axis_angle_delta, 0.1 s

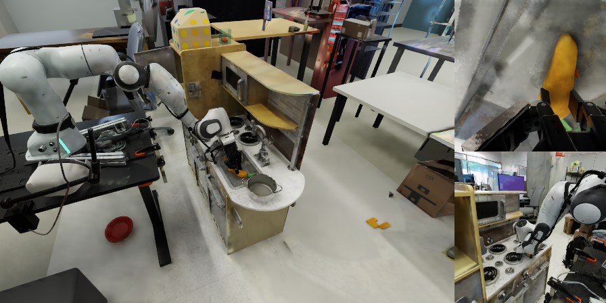R 733 -193 -36, 18 -47 -87, 81 57 -14, 27. Camera 389 -976 786, 26 73 -63, 94 -34 -1

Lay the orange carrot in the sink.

position: -0.6 -2.0 -0.4; rotation: 0.21 -0.22 -0.95 3.6; gripper: 5.6
